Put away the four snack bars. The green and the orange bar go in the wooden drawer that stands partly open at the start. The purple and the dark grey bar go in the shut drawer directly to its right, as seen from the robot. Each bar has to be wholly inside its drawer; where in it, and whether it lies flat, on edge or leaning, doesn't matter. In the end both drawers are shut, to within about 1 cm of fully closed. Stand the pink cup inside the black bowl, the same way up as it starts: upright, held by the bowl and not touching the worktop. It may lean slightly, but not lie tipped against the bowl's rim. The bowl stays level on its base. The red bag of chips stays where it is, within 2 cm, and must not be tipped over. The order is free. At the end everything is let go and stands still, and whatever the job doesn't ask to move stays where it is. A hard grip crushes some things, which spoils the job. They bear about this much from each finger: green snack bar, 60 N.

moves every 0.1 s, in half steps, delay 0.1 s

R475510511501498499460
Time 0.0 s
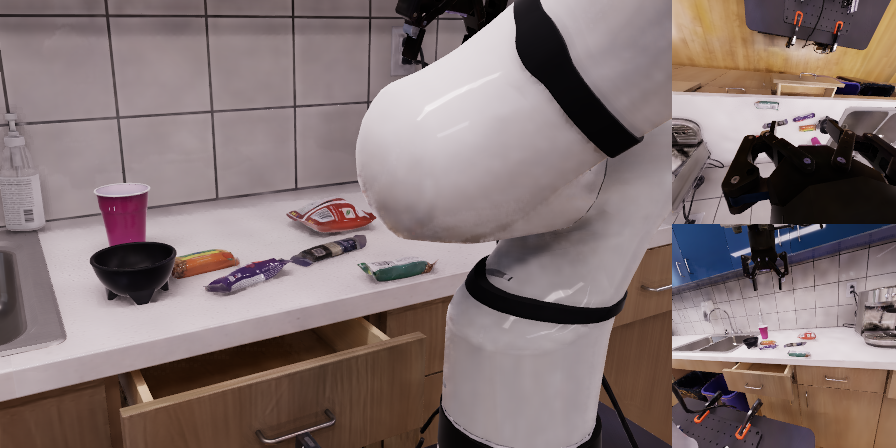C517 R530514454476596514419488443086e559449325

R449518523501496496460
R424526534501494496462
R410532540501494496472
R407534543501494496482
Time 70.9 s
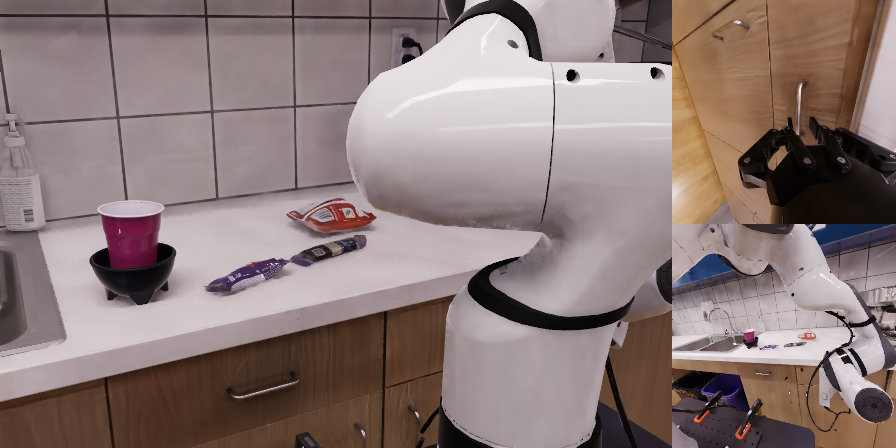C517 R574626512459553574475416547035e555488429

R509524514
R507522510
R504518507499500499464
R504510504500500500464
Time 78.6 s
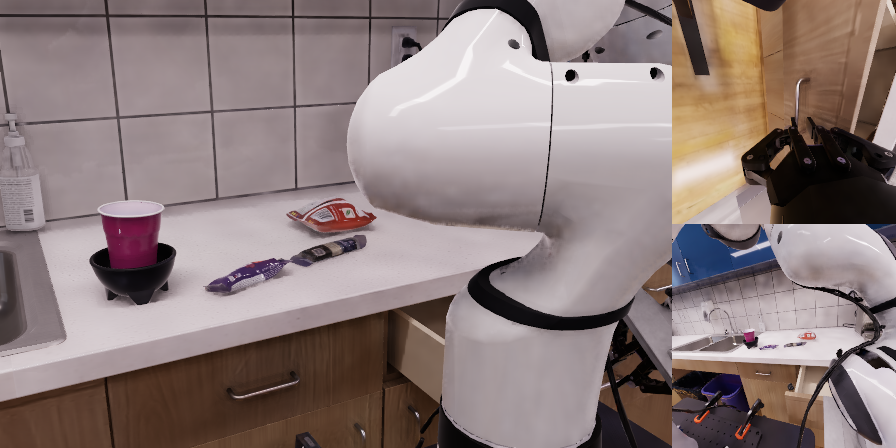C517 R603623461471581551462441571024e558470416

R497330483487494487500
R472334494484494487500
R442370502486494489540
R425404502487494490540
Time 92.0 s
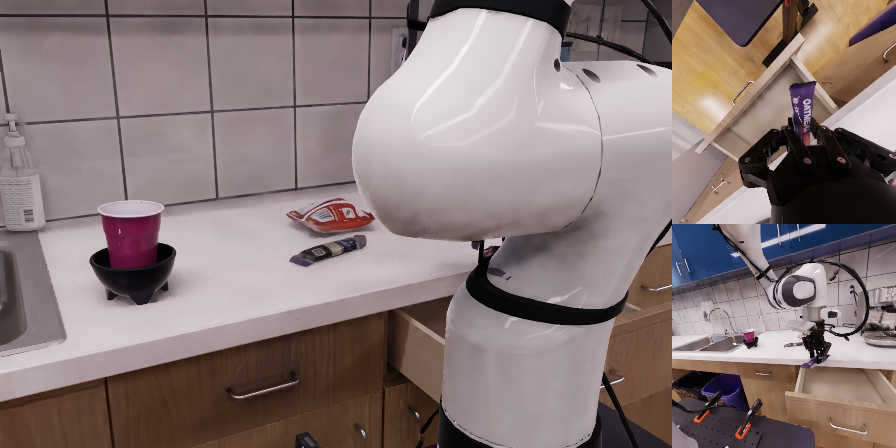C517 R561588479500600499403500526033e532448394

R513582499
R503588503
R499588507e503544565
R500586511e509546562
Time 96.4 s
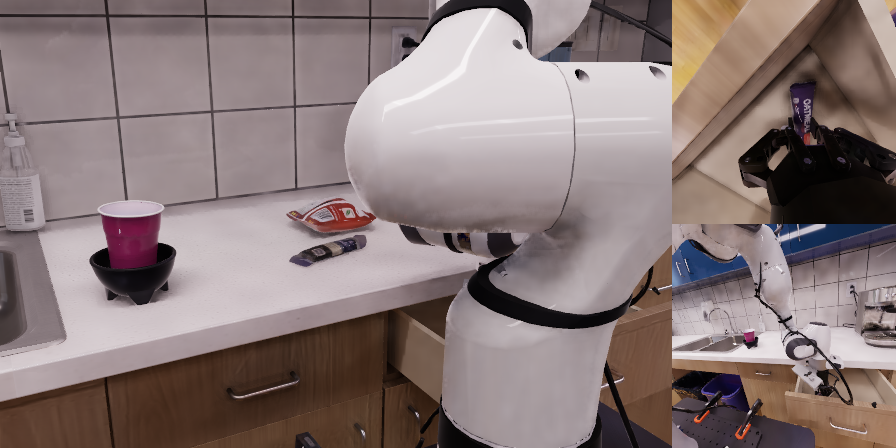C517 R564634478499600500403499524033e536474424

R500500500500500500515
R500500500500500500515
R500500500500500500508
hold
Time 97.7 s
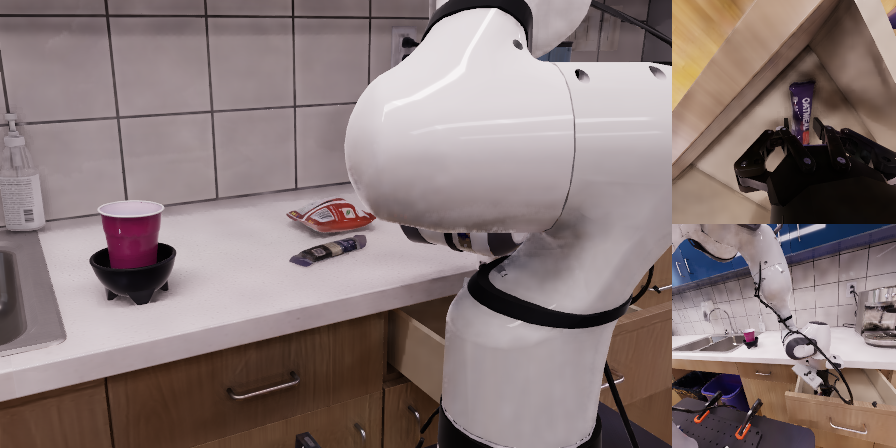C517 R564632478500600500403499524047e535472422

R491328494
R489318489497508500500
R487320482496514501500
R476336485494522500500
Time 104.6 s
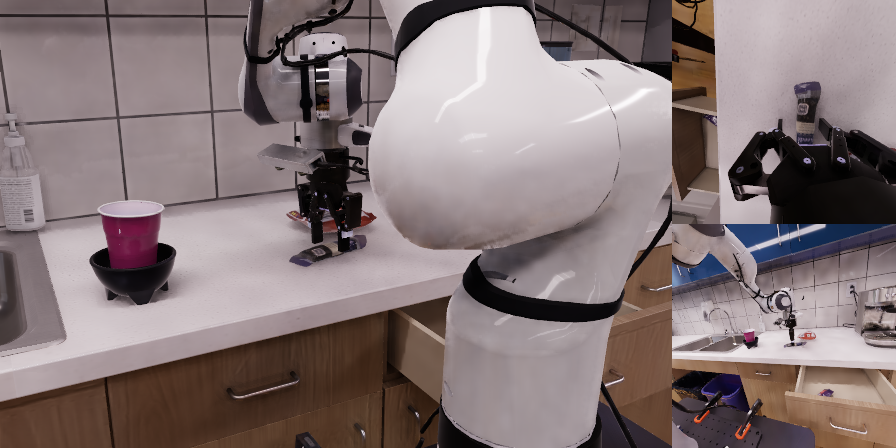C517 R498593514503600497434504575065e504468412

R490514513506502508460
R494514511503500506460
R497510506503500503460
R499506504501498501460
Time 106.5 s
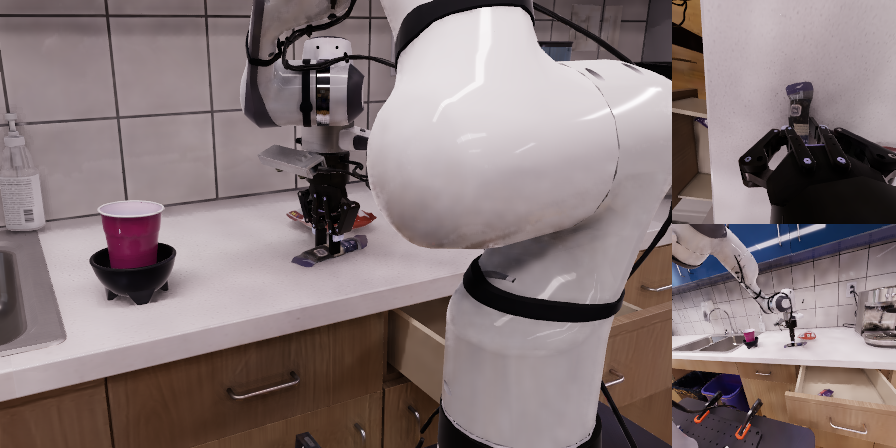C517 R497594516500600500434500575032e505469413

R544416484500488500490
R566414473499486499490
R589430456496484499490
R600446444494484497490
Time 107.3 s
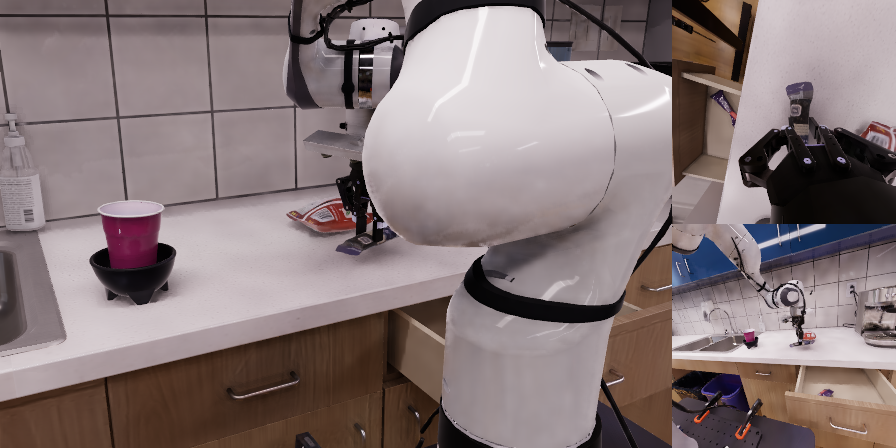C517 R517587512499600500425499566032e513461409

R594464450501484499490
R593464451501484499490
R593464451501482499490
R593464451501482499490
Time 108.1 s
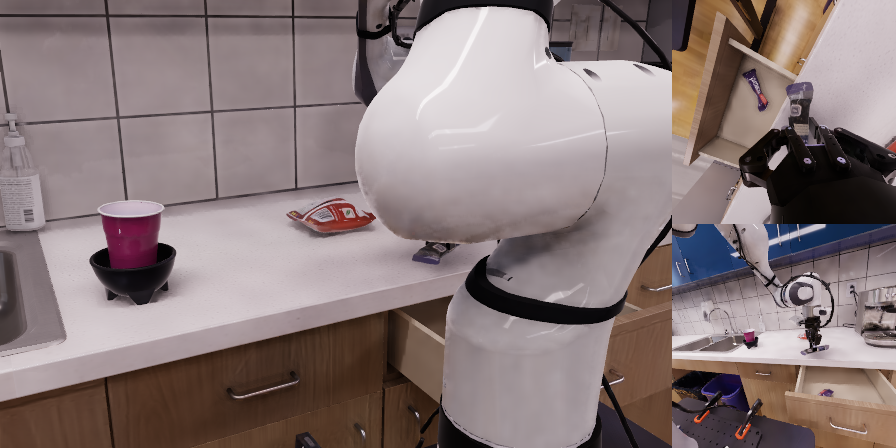C517 R545587502499600499416500555032e523456406

R590466454501484499490
R590466454501482499490
R589466456501482499490
R589468456501484499490
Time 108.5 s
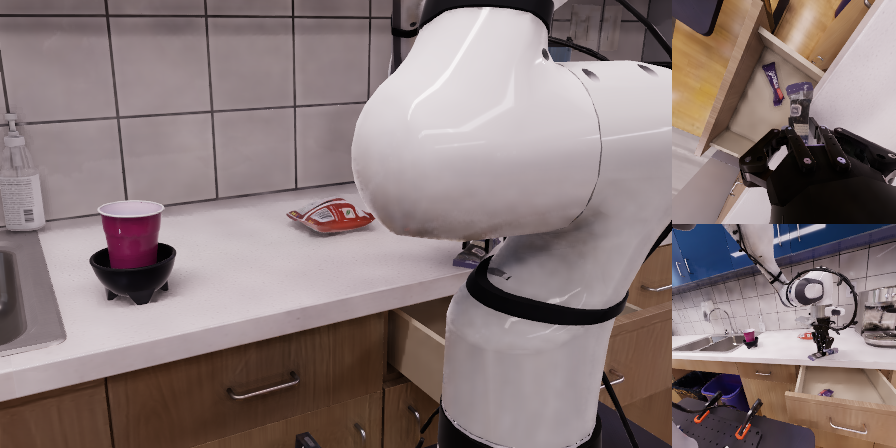C517 R559587497499600499413500549032e528454405

R587468457501484499490
R589470459501484499490
R585482460501482499490
R580496461501482499490
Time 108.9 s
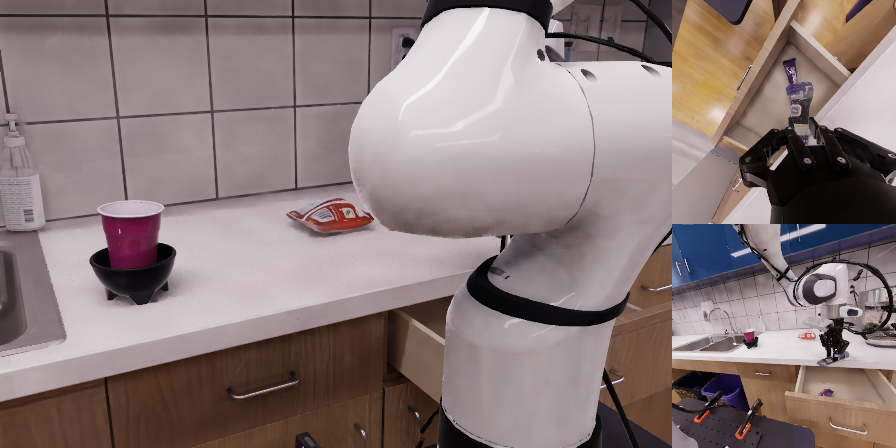C517 R573587492499600499409500542032e533454404

R562522469500486500490
R542546477500492500490
R520568491
R504582501
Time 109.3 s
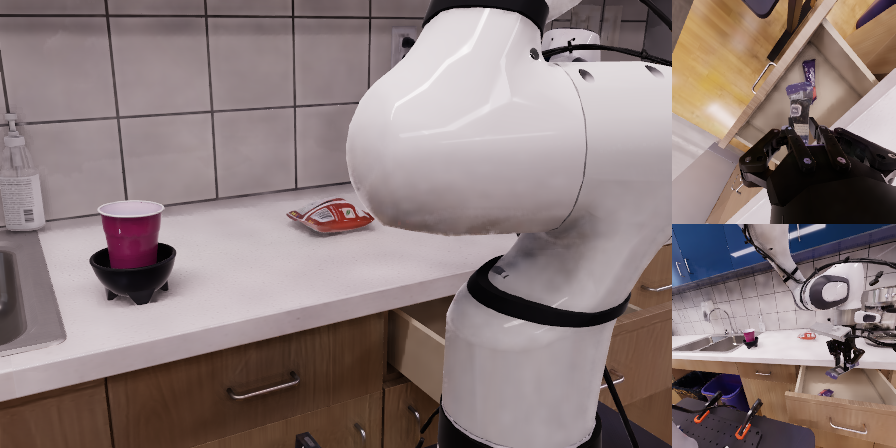C517 R583592486499600499407500536032e537456406

R499586507
R499584510
R503580514
R506578517
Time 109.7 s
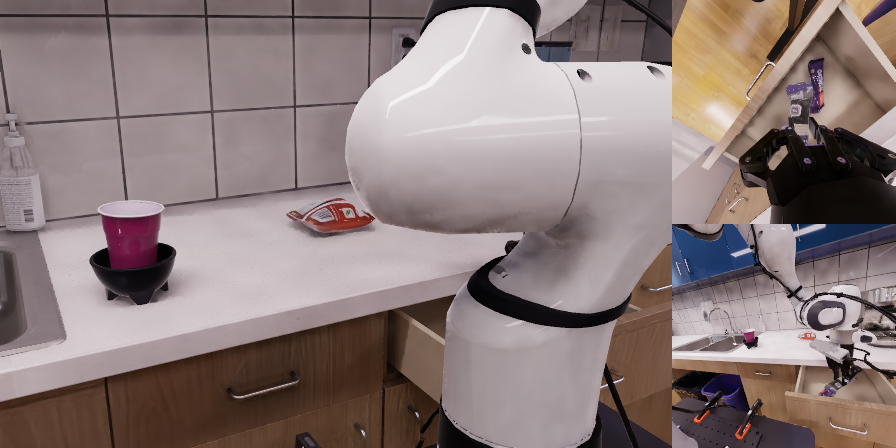C517 R583608484500600498407500536032e537463414

R509576520
R507570521
R509550523
R507538524
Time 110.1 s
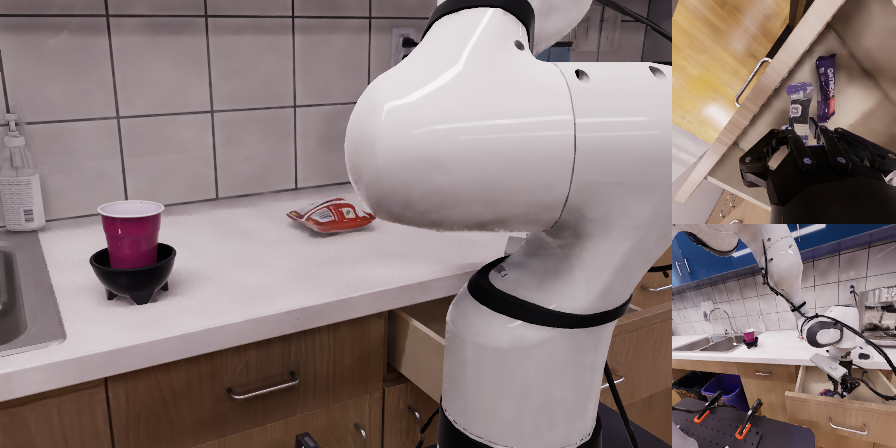C517 R583622484500600498407500536032e539471421

R506528525
R506522525
R504518524
R504512524
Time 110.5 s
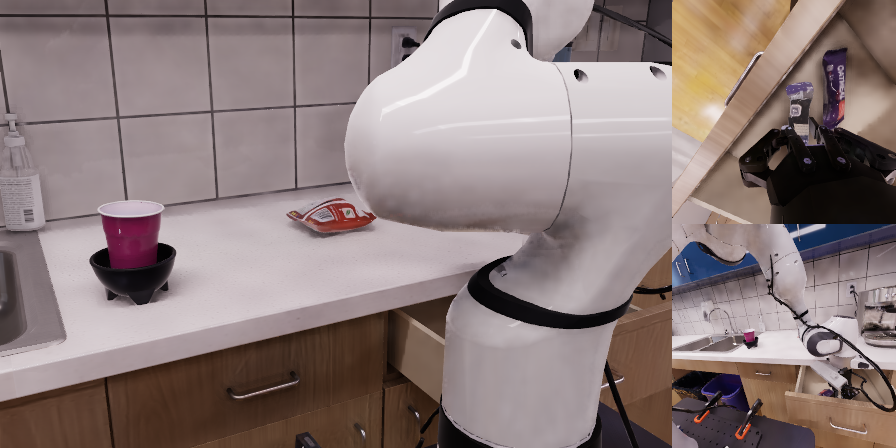C517 R583630484500600498407501536032e541476425

R504502524
R504498521
R504496521
R504498521
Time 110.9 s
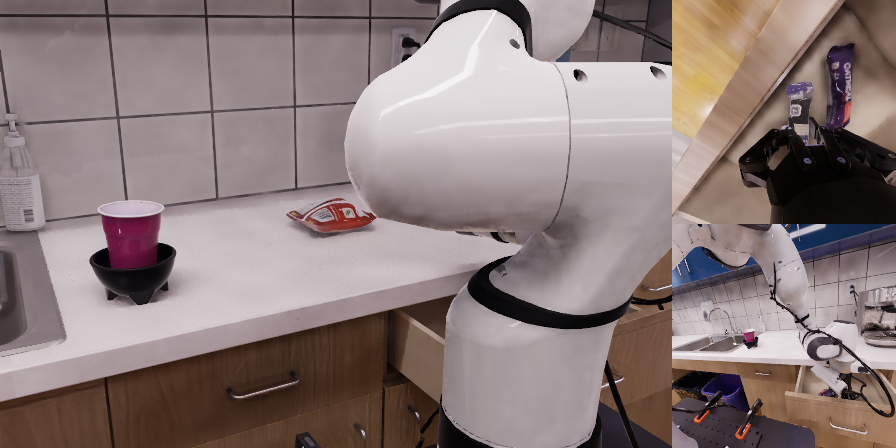C517 R583634484500600498407501536032e541479427

R504500521
R504498521
R503494520
R503494520
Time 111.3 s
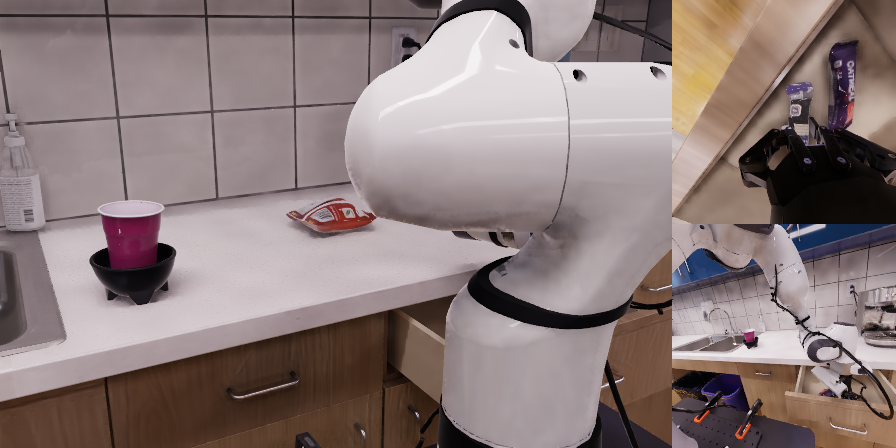C517 R583635484500600498407500536032e542480427

R503494520
R503494520
R503494517
R503494517
R501494516
R501494513
R500494506
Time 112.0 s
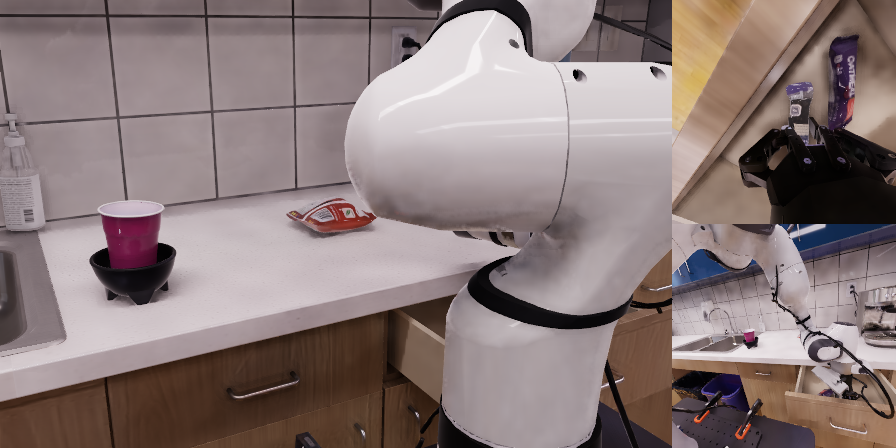C517 R583635486500600499407500536032e542481428

R499494501
R499494499
R500494497
R500494497
R500494497
R500494497
R497494497
R497494497
R497494497
R497494497
R497496497500500500515
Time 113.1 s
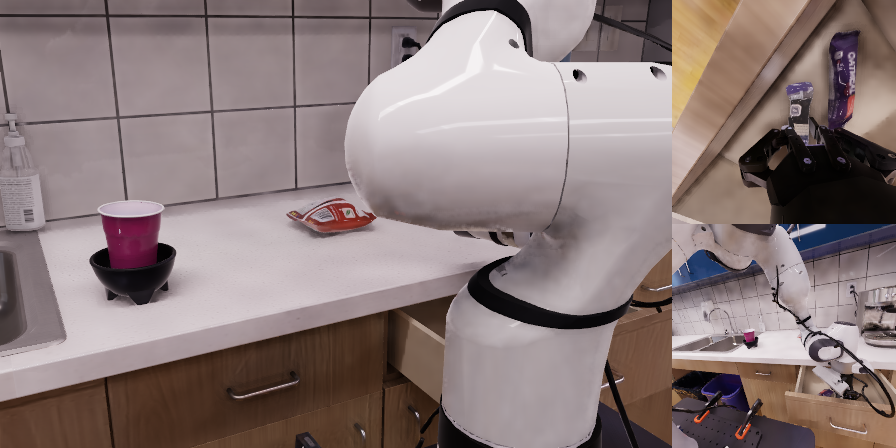C517 R584635487500600500407500536032e542481428

R497496497500500500515
R499496496500500500515
R499498496500500500509
R497498494
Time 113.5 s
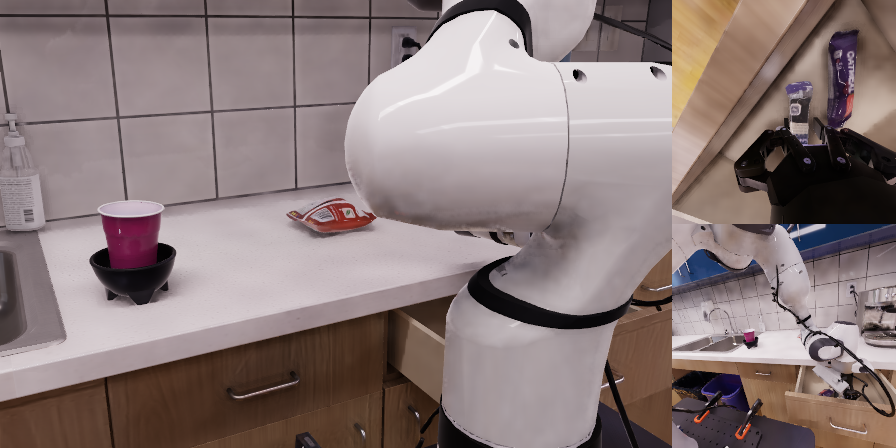C517 R584634487500600500407500536047e542481428

R499500493
R499500496
hold
hold
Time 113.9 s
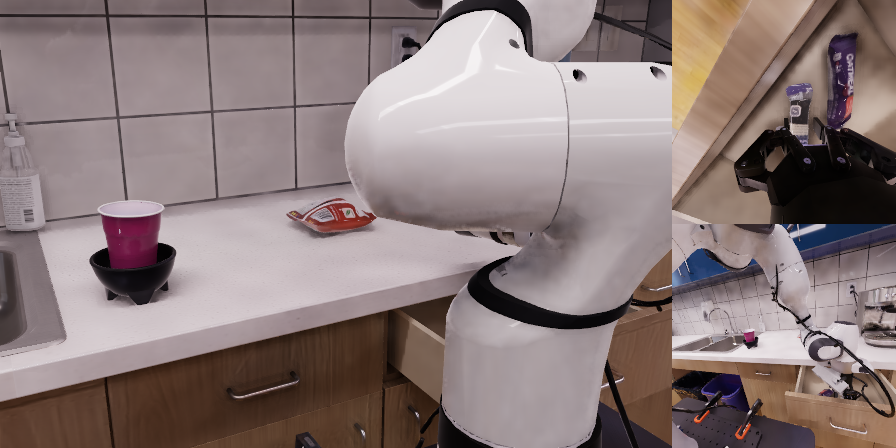C517 R584634487500600500407500536047e542480427

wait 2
R500450500
R500402500
R500358500499496501500
R496332496497494503500
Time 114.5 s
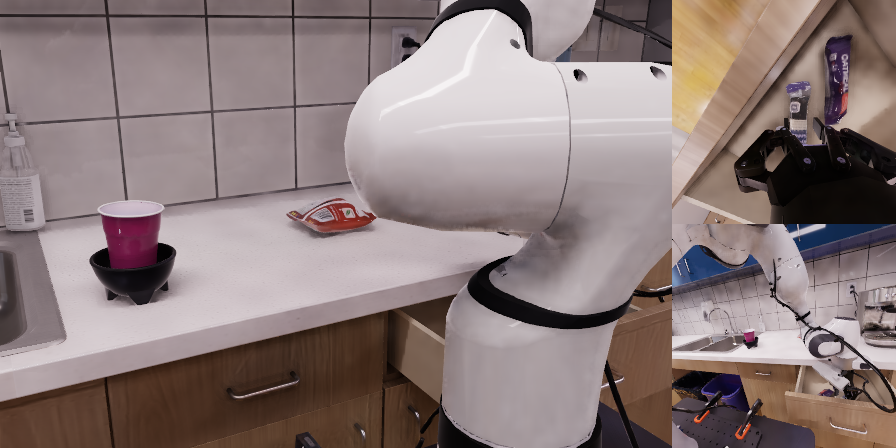C517 R584628487500600500407499536047e541476425

R493334482497478506500
R491348469496466510500
R486388441496458510480
R483422421496454510480
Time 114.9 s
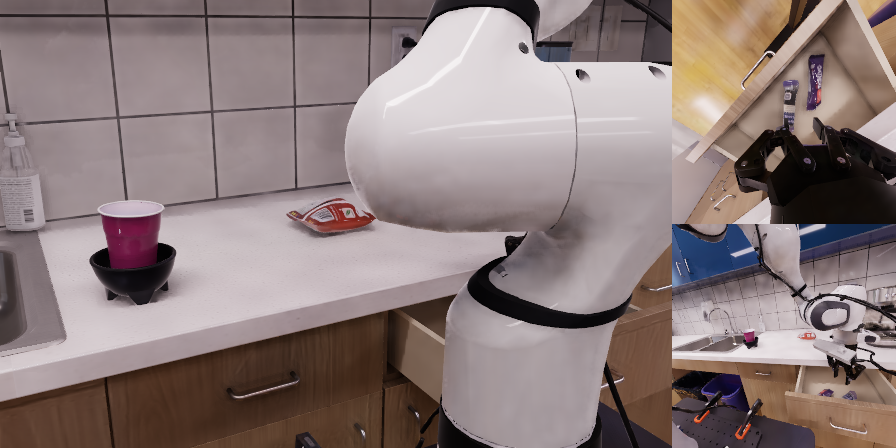C517 R582604488495600500403495525045e539462413

R478460405496456510484
R477482398496460507494
R477494398496462507500
R475496400497462506500
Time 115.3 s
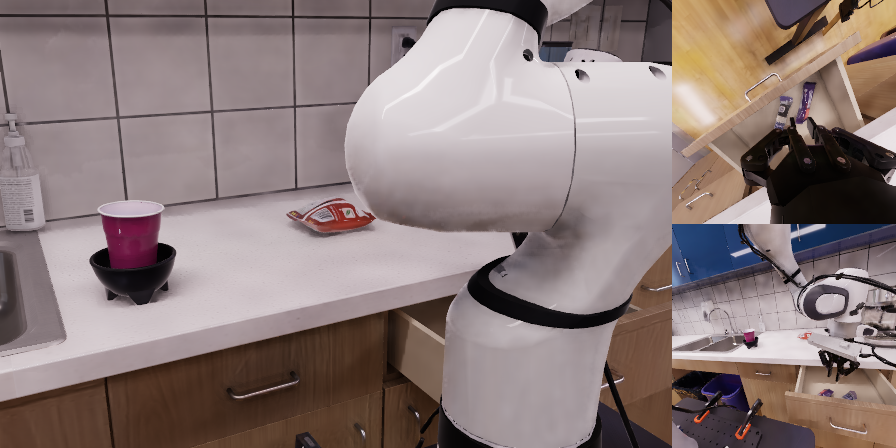C517 R578598475488599497401488504027e541453403

R474494404499462507500
R477492407500464506500
R480490410503464506500
R481488411503464506500
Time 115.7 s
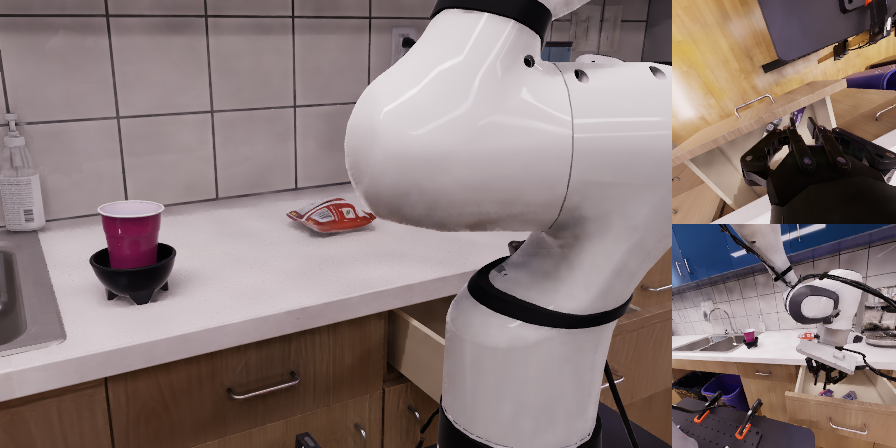C517 R572599460482598493403481487027e542449396

R483496412503462506500
R484502414503460506500
R493530436503472500500
R501554459503482497500
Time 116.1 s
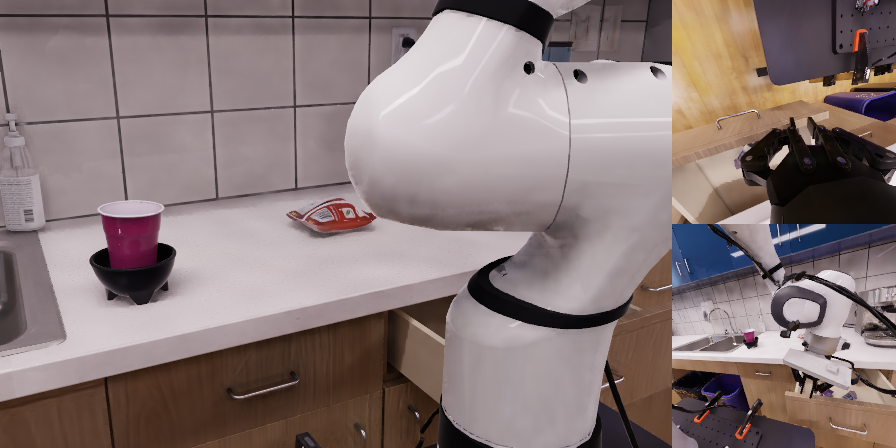C517 R567599445477597489408475469027e543446389

R508570486507492499500
R514582503508496503500
R516576521510498504500
R517566537510500504500
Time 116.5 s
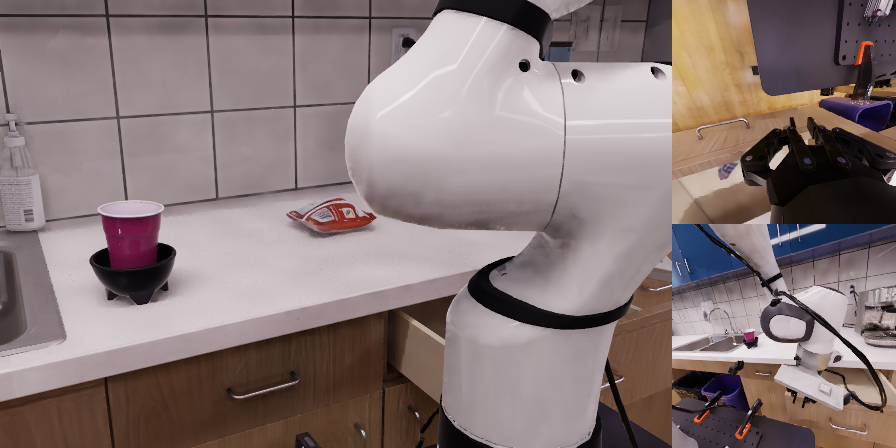C517 R564607440474596491411472464027e544447392

R510548555511500503500
R507534566513500504500
R500528574514500503500
R498528576516500504500
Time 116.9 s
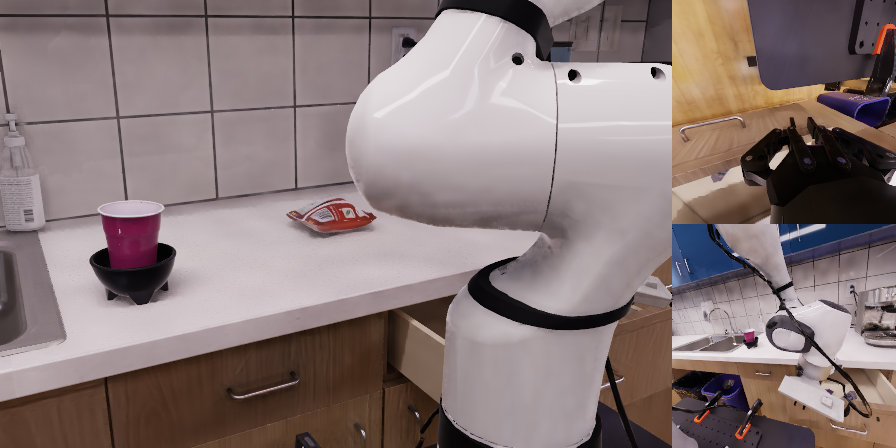C517 R562612444469595496413469462027e546451399

R491530586518500507500
R485534598520500508500
R478538608520502511500
R474542615521502513500
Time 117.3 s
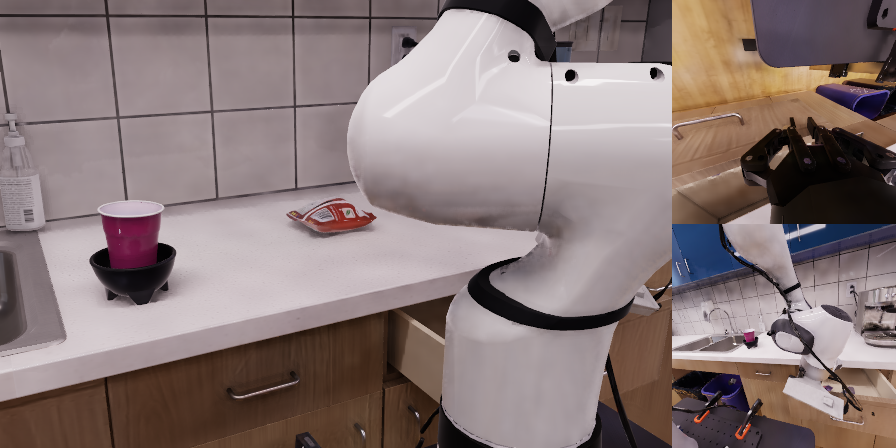C517 R558614451463593503415468458027e548454402

R471548618527500518500
R468552618533500524500
R469558616538498529500
R469562613543496531500
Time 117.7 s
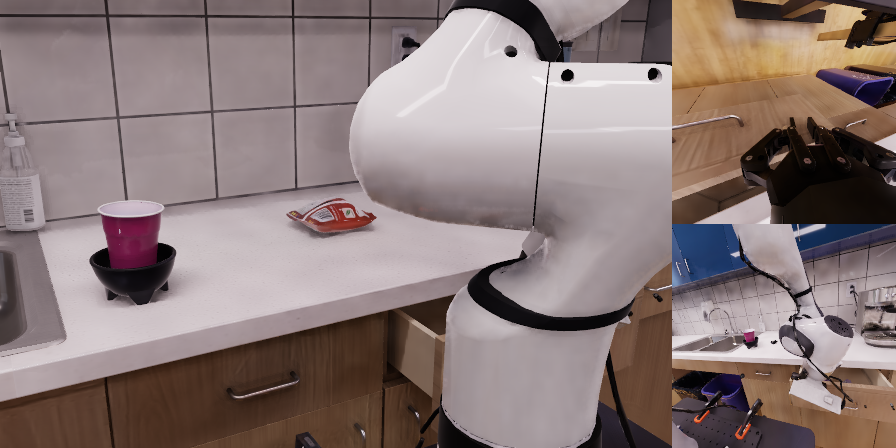C517 R552618463455588516418466453027e552459407

R471564612545496534500
R469566610547496535500
R468562612541498532500
R469556608534498525500
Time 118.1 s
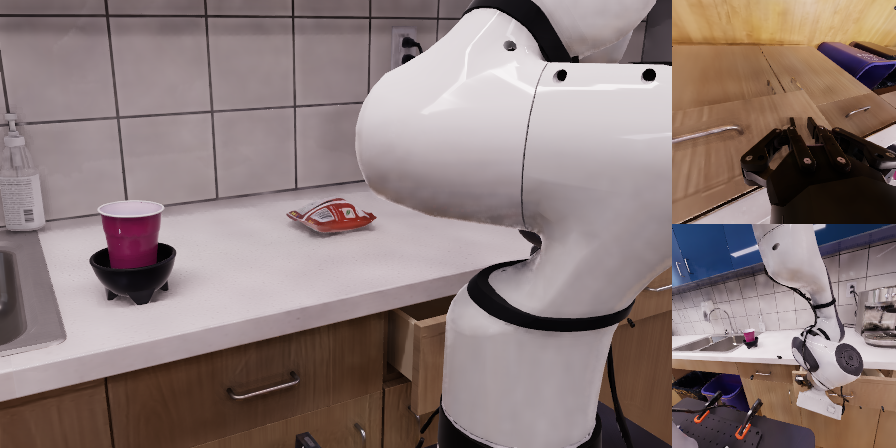C517 R546623475441574532426465443027e562469413

R476546589524500518500
R476536581514500511500
R479528572507502507500
R481522565
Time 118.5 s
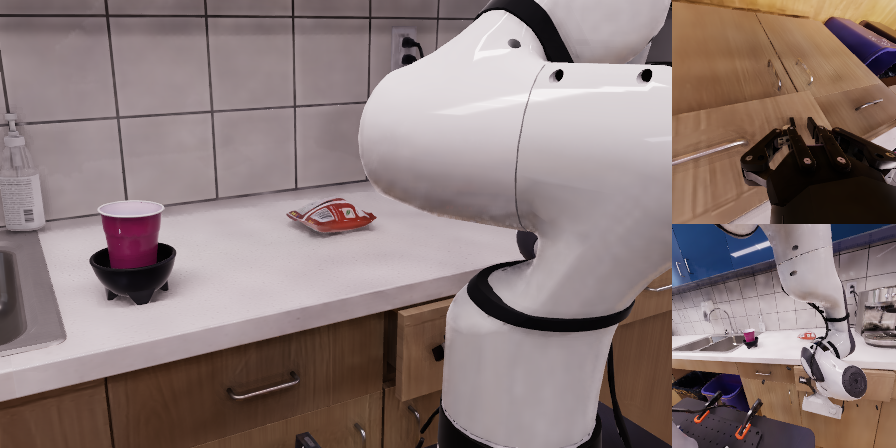C517 R542627485434564539430466438027e568478418

R485520558
R486520551
R490520544
R492520542
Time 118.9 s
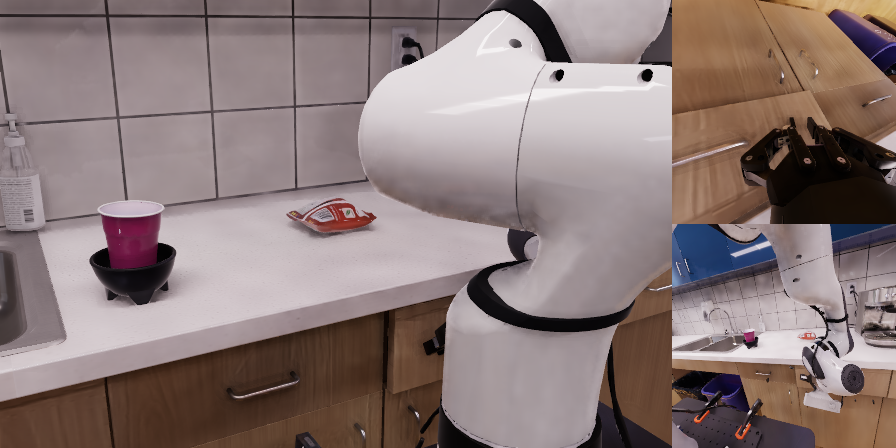C517 R540628490433562541430466436027e567480419

R493520541
R493520541496504501500
R493520538496506501500
R496520535494506500500
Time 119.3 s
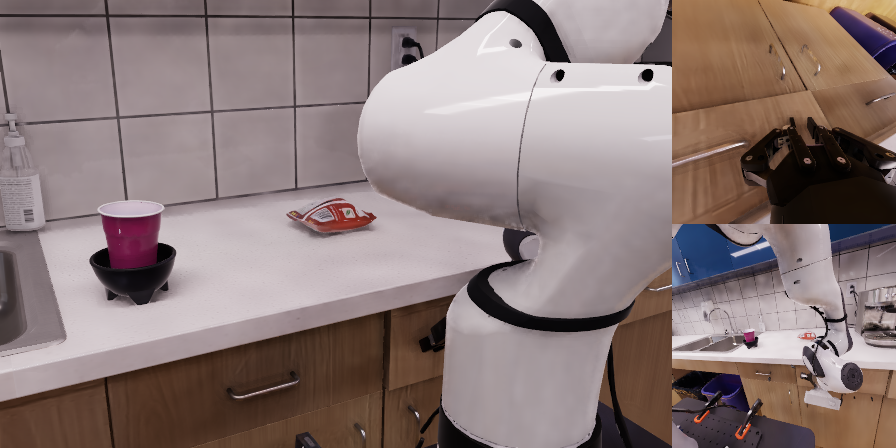C517 R538628493433562541431467436027e567481420

R499520530494506500500
R500520525494506500500
R502520524494504500500
R503520523494504500500
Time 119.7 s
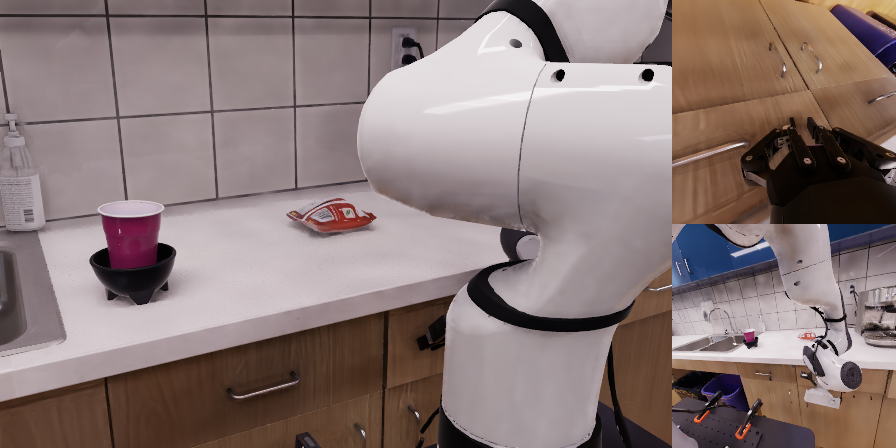C517 R538628494432561541431466436027e566482421

R503520523494504500500
R503520520
R501518513
R501514510
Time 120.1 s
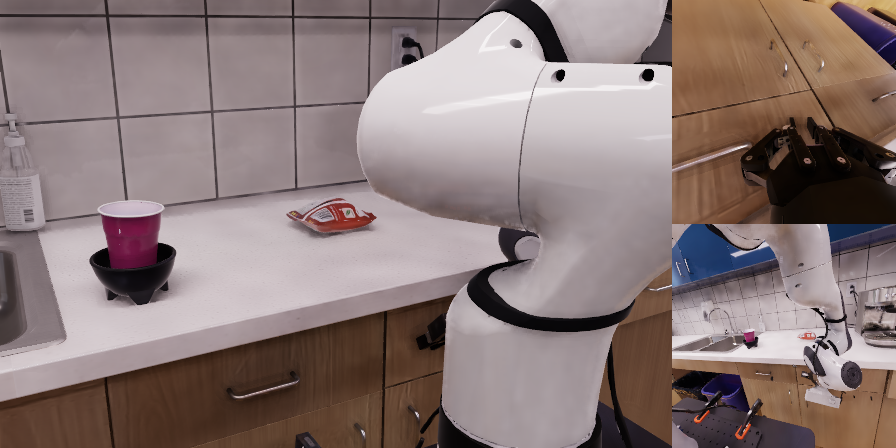C517 R538629495433562541430465438027e566483421

R500510508
R499506507
R497502506
R496500504
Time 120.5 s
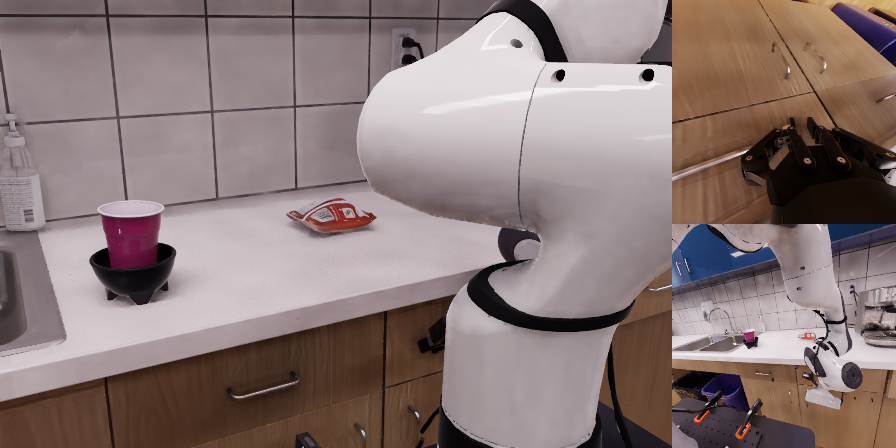C517 R539630496434562541429465439027e567484422

R494498506
R494498506
R494498506
R494498506
R494498506
R494498506
R494498506
R508480486
R524462467
R538444447
R551428429
R552422413
R546424405
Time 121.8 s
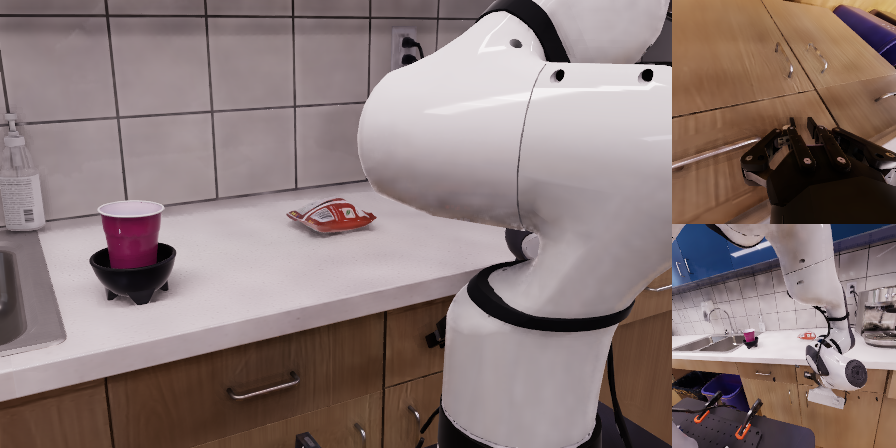C517 R543627495435563542429467438027e567481420

R528440415
R511456429
R500468441
R495476448
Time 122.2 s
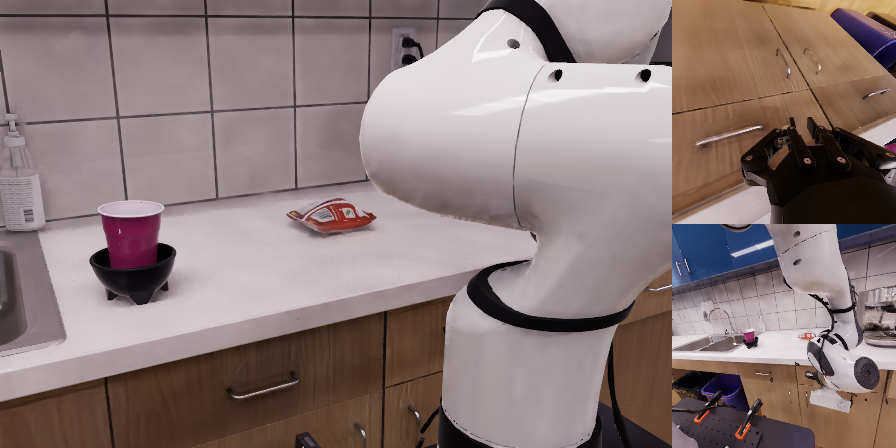C517 R548621490435563542428467439027e568475415

R497478452
R500480458
R500486466
R500492477
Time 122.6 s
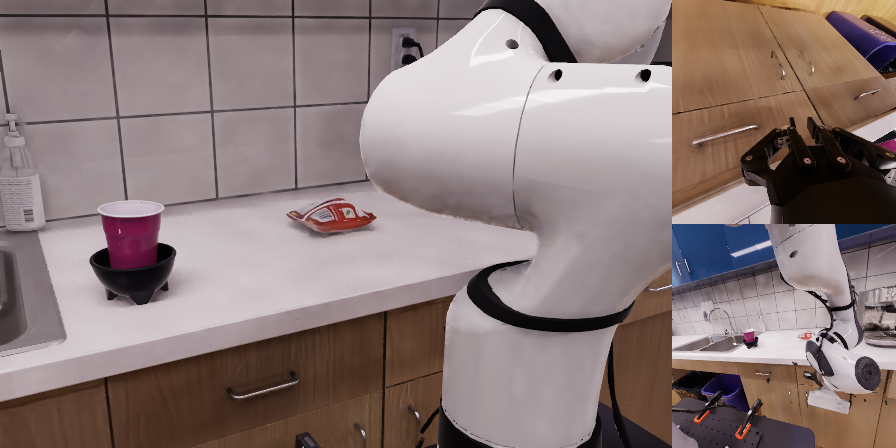C517 R548619486434563541429466438027e568473414

R497498489
hold
R499504504
R500504506
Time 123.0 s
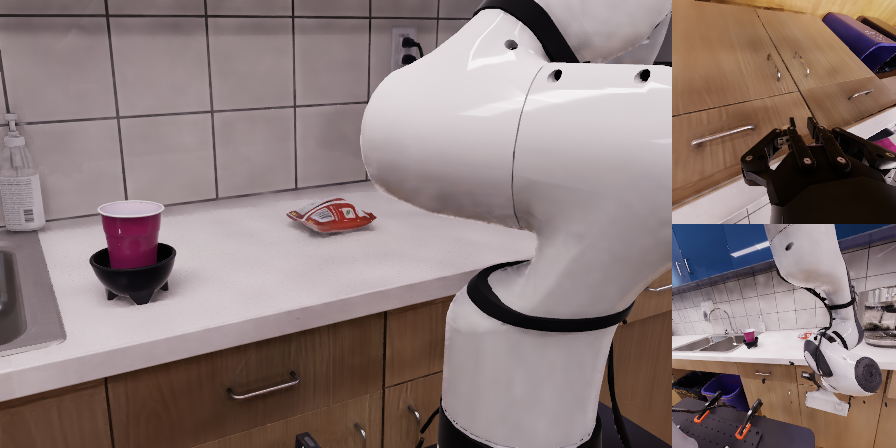C517 R547617483433562540430465438027e568471412

R500504506
R500504506
R500504506
R500504506
R500504506
R500504506
R499506504
R499506504
R499506501
